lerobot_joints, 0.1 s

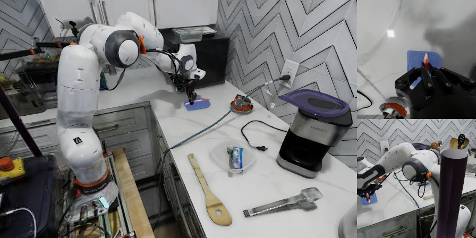R joints 12 19 13 -106 -9 129 37, 596 256 26, 7 -1 -100, 14 99 0, 15. Camera 116 -563 578, 35 73 -58, 89 -45 -3
{"j1.pos": 11.7, "j2.pos": 18.7, "j3.pos": 13.4, "j4.pos": -106.3, "j5.pos": -9.1, "j6.pos": 129.3, "j7.pos": 37.4, "grip.pos": 17}

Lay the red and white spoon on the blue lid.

{"j1.pos": 11.7, "j2.pos": 18.7, "j3.pos": 13.4, "j4.pos": -106.2, "j5.pos": -9.1, "j6.pos": 129.1, "j7.pos": 37.4, "grip.pos": 3}
